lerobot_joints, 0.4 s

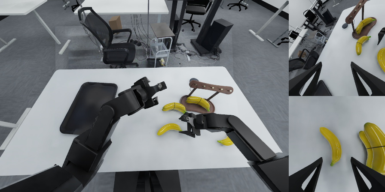R joints 9 37 13 -102 -20 61 40, 339 -192 74, 11 56 -82, 98 -19 0, 75. L joints 8 -7 -29 123 -1 -36 -65, 459 -14 270, 65 -51 -56, -76 -43 -50, 75. Torso joints 20. Base. Camera 217 23 626, 51 0 -86, -1 -100 0
{"right_j1.pos": 9.5, "right_j2.pos": 36.9, "right_j3.pos": 12.9, "right_j4.pos": -101.5, "right_j5.pos": -19.8, "right_j6.pos": 60.7, "right_j7.pos": 40.3, "right_grip.pos": 75, "left_j1.pos": 7.7, "left_j2.pos": -7.3, "left_j3.pos": -28.9, "left_j4.pos": 123.3, "left_j5.pos": -0.9, "left_j6.pos": -36.1, "left_j7.pos": -65.1, "left_grip.pos": 75, "t1.pos": 20.0, "forward.pos": 0.0, "left.pos": 0.0, "turn_left.pos": 0.0}

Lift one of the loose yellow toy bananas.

{"right_j1.pos": 8.4, "right_j2.pos": 33.6, "right_j3.pos": 14.8, "right_j4.pos": -98.3, "right_j5.pos": -12.3, "right_j6.pos": 60.7, "right_j7.pos": 35.7, "right_grip.pos": 75, "left_j1.pos": 7.7, "left_j2.pos": -7.3, "left_j3.pos": -28.9, "left_j4.pos": 123.3, "left_j5.pos": -0.9, "left_j6.pos": -36.1, "left_j7.pos": -65.1, "left_grip.pos": 77, "t1.pos": 20.0, "forward.pos": 0.0, "left.pos": 0.0, "turn_left.pos": 0.0}
